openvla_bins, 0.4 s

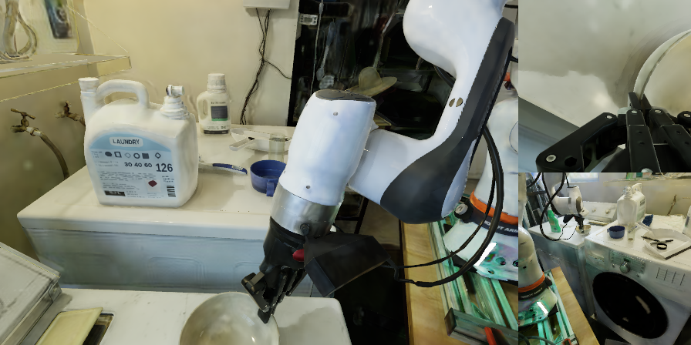R 11 223 397, -26 92 29, -74 1 -68, 4. Camera 479, 3 -88 -48

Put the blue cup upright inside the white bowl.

133 106 127 128 129 128 163
